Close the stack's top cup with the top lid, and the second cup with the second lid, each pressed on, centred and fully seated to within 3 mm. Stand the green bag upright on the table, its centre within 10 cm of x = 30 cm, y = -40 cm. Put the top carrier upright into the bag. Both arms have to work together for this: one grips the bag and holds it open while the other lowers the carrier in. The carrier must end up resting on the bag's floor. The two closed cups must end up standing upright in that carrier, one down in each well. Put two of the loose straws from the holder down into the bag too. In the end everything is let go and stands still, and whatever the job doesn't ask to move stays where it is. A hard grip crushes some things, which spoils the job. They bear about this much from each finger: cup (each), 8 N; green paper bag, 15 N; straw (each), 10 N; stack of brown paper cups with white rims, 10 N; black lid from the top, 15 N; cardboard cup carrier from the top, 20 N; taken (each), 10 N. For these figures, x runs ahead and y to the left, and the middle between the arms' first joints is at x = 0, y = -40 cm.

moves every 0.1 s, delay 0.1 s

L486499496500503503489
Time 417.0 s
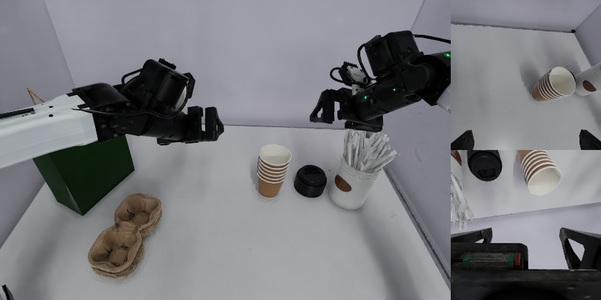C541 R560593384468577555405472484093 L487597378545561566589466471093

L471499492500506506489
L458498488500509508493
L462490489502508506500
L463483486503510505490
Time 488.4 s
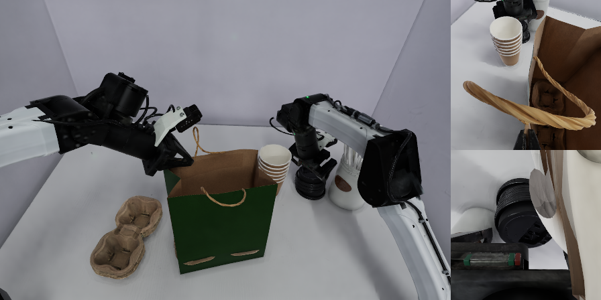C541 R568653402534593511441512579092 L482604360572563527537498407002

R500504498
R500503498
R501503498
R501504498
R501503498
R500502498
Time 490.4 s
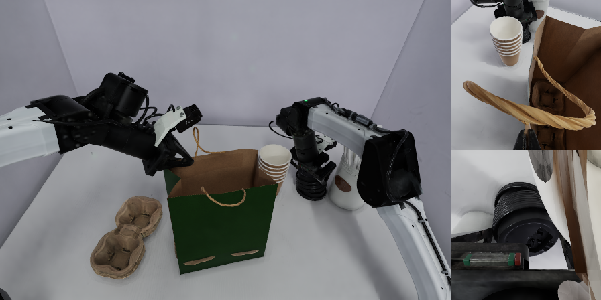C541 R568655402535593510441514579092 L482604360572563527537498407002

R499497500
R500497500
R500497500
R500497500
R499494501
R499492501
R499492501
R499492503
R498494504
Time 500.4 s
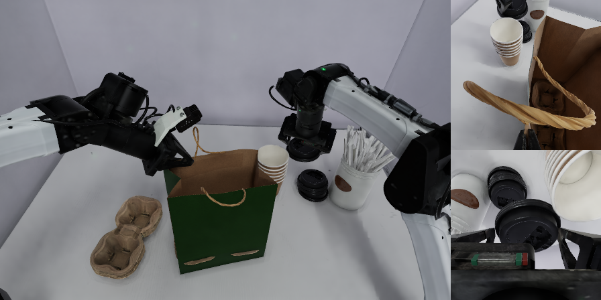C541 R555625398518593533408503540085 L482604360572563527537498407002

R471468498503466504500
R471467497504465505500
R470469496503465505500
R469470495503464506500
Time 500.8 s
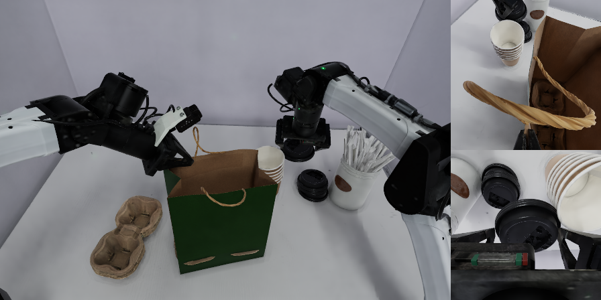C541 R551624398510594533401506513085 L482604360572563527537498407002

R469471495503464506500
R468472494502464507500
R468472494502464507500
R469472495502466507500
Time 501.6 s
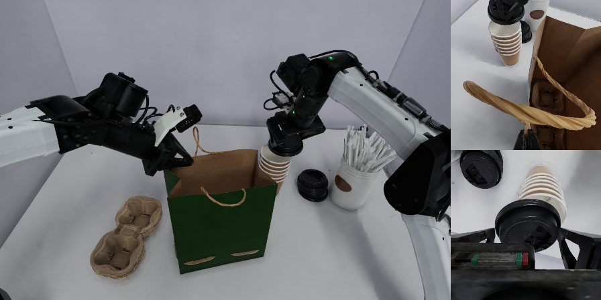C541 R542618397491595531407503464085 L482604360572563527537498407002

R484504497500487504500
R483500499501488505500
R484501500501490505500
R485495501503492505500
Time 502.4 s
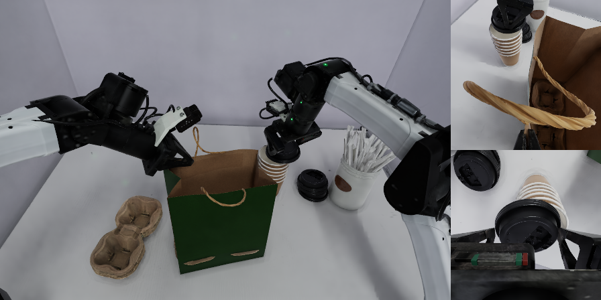C541 R540623395489596527411502454085 L482604360572563527537498407002

R488491500503496505500
R492492500502497504500
R496493499502499502500
R499492499
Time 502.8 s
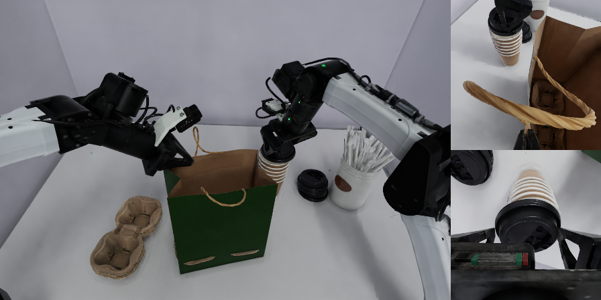C541 R537622396484595527413500451085 L482604360572563527537498407002

R501493500
R502493499
R502493499
R502493499
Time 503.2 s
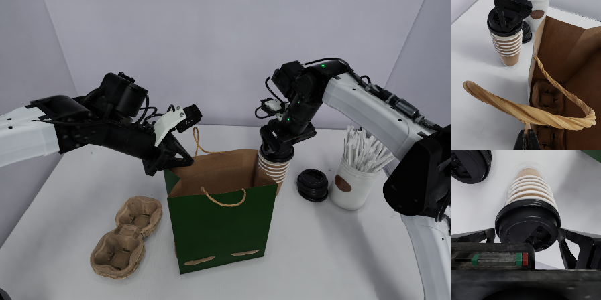C541 R536622396483595528413499450085 L482604360572563527537498407002

R502495500
R502499500
R502501500
R501502500
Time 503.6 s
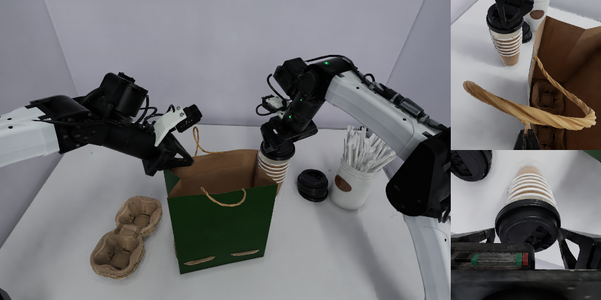C541 R537620395483594529413499450085 L482604360572563527537498407002

R501502500
R501502500
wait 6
R500504500499500501500
R499507500
R498510501498500502500
R497510502499500503500
R496508504501500504500
R496506504501500504500
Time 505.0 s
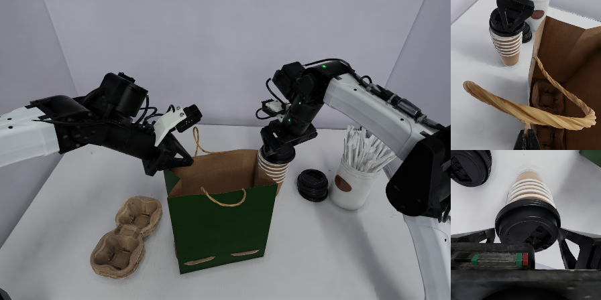C541 R537623395484595526413499451085 L482604360572563527537498407002

R496500504502500504500
R498499504501500503500
R498499504501500503500
R499499503
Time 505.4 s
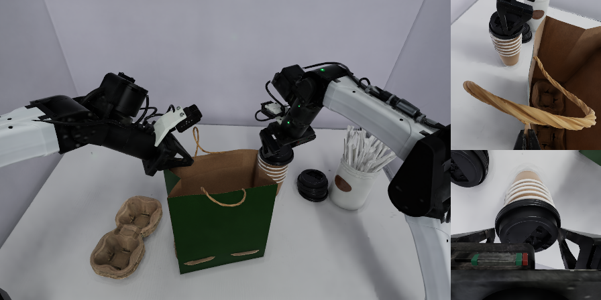C541 R536624395483595527413498451085 L482604360572563527537498407002

R498499503
R498499502
R499498501
hold
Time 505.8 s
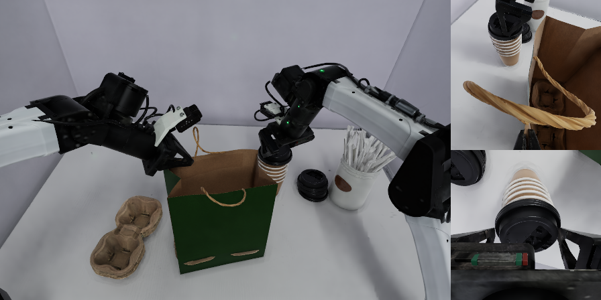C541 R535625395481594527413497450085 L482604360572563527537498407002

R501498500
R501498500
R501498500
R500497501
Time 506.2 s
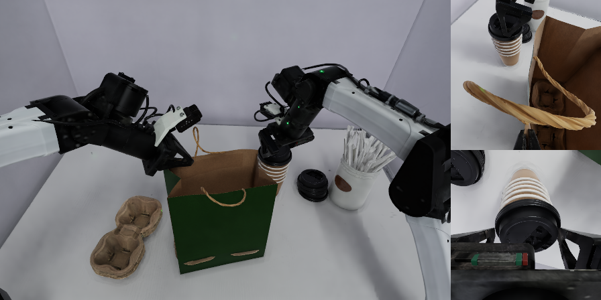C541 R535625395481594527413496450085 L482604360572563527537498407002

R500498501
R500498501
hold
hold
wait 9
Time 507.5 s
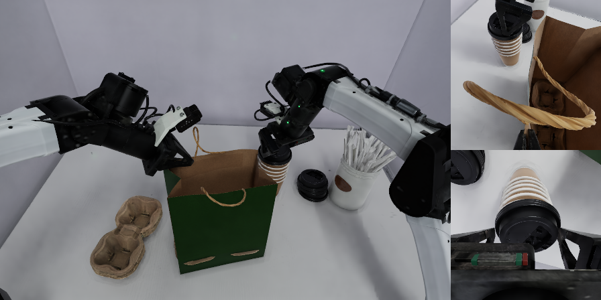C541 R535624395480594527413496450085 L482604360572563527537498407002

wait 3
R502504500
R502508500
R503511500
R504514499
R504514498
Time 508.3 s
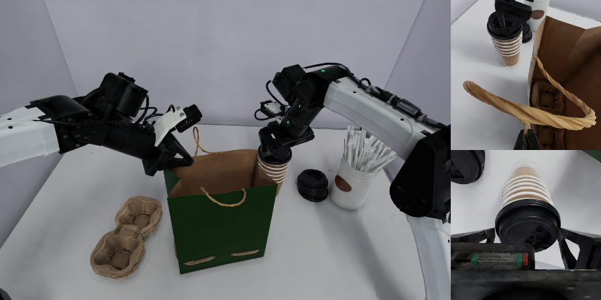C541 R535625395480594528413496450085 L482604360572563527537498407002

R503513498
R503515496
R503518495
R504518495
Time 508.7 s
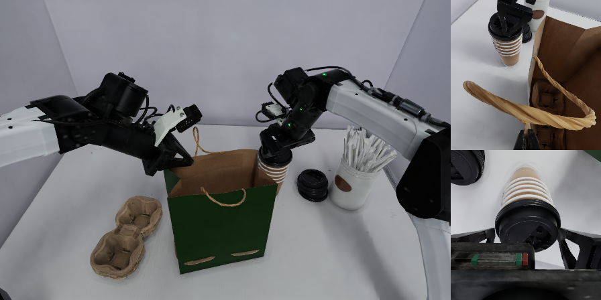C541 R536625395479593529413496450085 L482604360572563527537498407002

R504517496497499498500
R504517496497499498500
R503518496496499497500
R504517495496499497500
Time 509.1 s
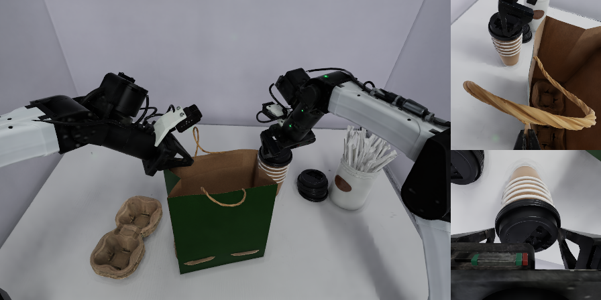C541 R536625395478593530413496450085 L482604360572563527537498407002

R504517495496499497500
R504517495496499497500
R503515495496499497500
R503511496497500497500
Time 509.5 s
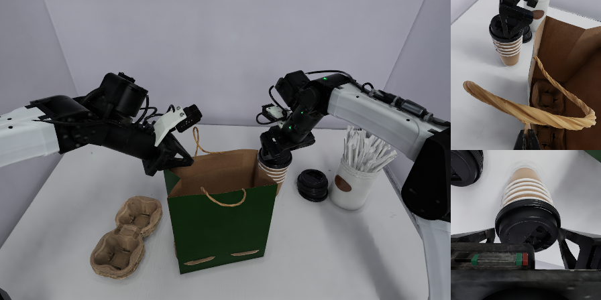C541 R536627395478593530413495450085 L482604360572563527537498407002

R503511496497500497500
R500507500497500497500
R497503505497500497500
R498500504497500498500
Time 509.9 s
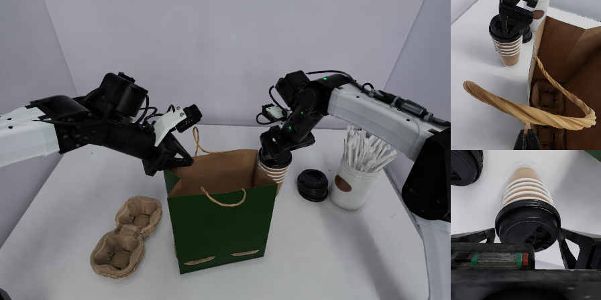C541 R536627395478593530414495450085 L482604360572563527537498407002

R498498503497500498500
R499499501498500499514
R499499502499500499505
R498499503
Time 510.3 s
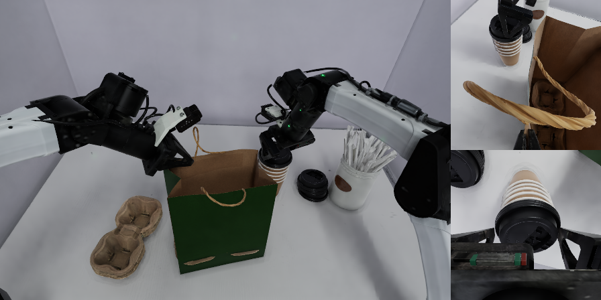C541 R536627395480594526414495450088 L482604360572563527537498407002

R497497506
R497496506
R496496507
R496493505
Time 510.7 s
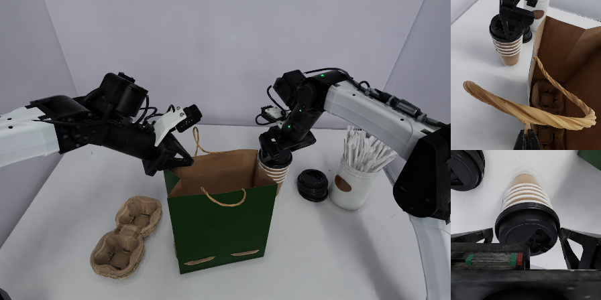C541 R536627394480595525414495450090 L482604360572563527537498407002

R496489503
R497490500504499502500
R498491500507498503500
R498494499509498504500
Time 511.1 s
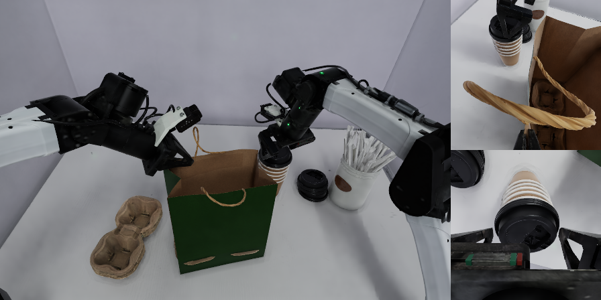C541 R536627395480595525414495449090 L482604360572563527537498407002

R498490500511497505500
R499489501512497504500
R498490502513496504500
R498490501513496504500
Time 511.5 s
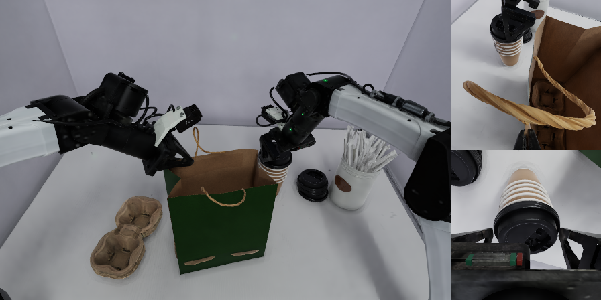C541 R536627394476592530415495447090 L482604360572563527537498407002

R499490500512496504500
R499491500512496504500
R499491501512496504500
R499491500510497503500
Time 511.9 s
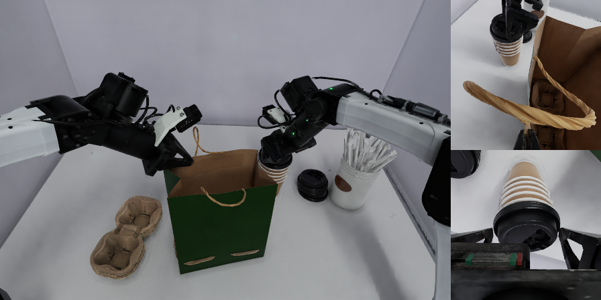C541 R535627394472588537417497444090 L482604360572563527537498407002

R499492500507498502500
R500492500505499502500
R500492499504500501500
R501492498504500501500
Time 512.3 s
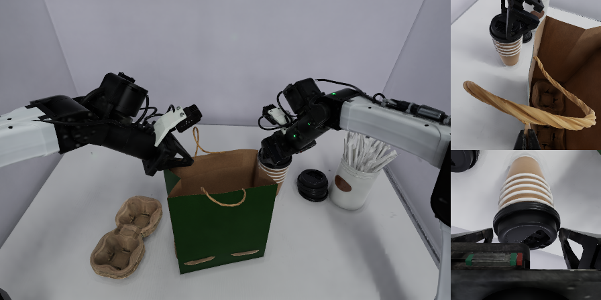C541 R535627395470586541418498443090 L482604360572563527537498407002

R501492498503500501500
R501493499
R499493501
R499494502
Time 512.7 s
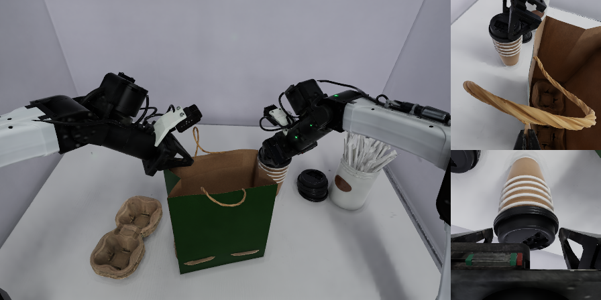C541 R536627394469586541418499442090 L482604360572563527537498407002

R498494502
R498494502
R498495501
R498497501
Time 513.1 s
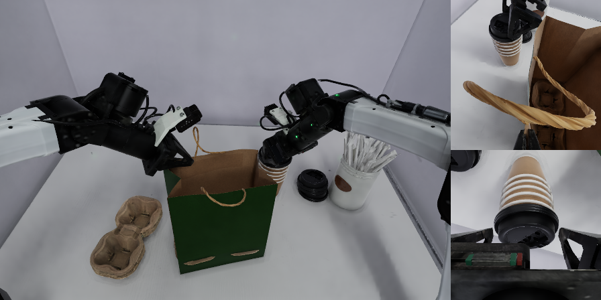C541 R536626394469585542418499443090 L482604360572563527537498407002

R498498501
hold
hold
R500500501500500500491
R500500501500500500491
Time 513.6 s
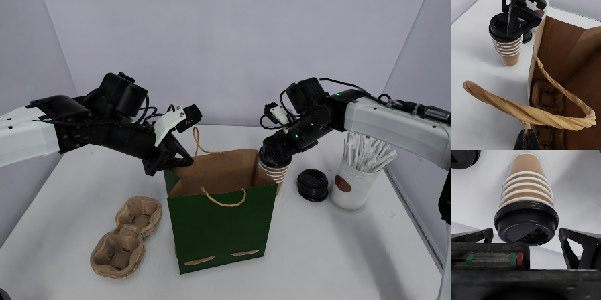C541 R536625394469585543418499443089 L482604360572563527537498407002

R500500500500500500494
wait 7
R499502501
R499504502
R499504502
R499504502
